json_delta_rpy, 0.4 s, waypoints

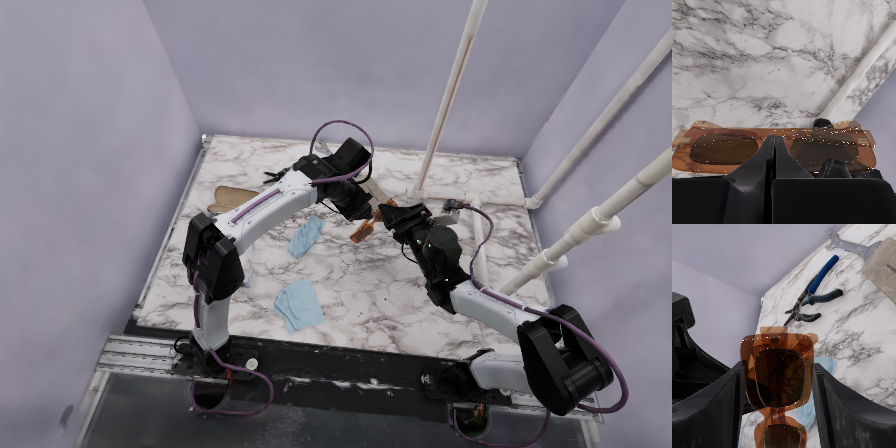R 351 -90 215, 93 36 -4, 17 -53 -83, 46. L 344 -36 205, 39 -36 -85, 53 -67 52, 0. Camera -158 10 923, 54 3 -84, 9 -100 2

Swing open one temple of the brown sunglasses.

{"right": {"position": {"x": 0.6, "y": 0.0, "z": 0.0}, "rotation": {"roll": -0.1, "pitch": 0.0, "yaw": 0.1}, "grip": 0.00}, "left": {"position": {"x": -1.2, "y": -4.7, "z": -4.9}, "rotation": {"roll": -0.3, "pitch": -0.2, "yaw": 0.3}}}
